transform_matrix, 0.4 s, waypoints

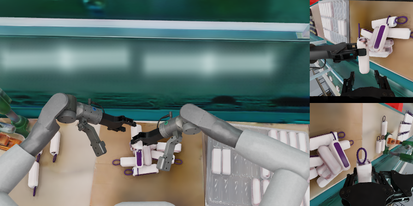R 402 59 182, -8 71 -70, -5 70 71, 36. L 456 97 208, 6 -70 -71, -8 71 -70, 54. Camera 59 -4 1197, 45 0 -89, 2 -100 1
right matrix: -0.996 -0.051 -0.078 0.402 -0.091 0.701 0.707 0.059 0.018 0.711 -0.703 0.182; gripper: 0.036
left matrix: -0.995 -0.080 0.057 0.456 -0.097 0.707 -0.700 0.097 0.016 -0.702 -0.712 0.208; gripper: 0.054

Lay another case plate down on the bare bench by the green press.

right matrix: -0.996 -0.052 -0.077 0.402 -0.092 0.701 0.707 0.059 0.017 0.711 -0.703 0.182; gripper: 0.000
left matrix: -0.995 -0.082 0.050 0.457 -0.094 0.707 -0.701 0.071 0.022 -0.703 -0.711 0.180; gripper: 0.049
